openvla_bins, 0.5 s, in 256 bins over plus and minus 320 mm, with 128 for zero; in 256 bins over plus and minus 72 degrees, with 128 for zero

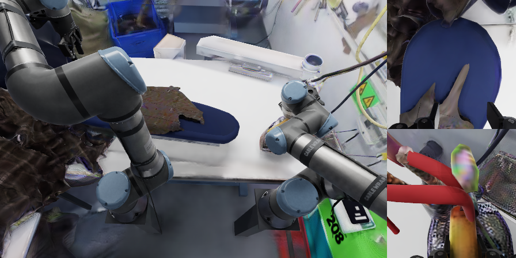R 435 -45 958, 39 24 89, 54 72 -43, 32. L -467 -293 881, -2 63 78, 3 -78 63, 59. Camera 953, 1 -51 -86

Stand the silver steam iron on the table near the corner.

125 133 132 128 128 128 0 128 128 128 128 128 128 174
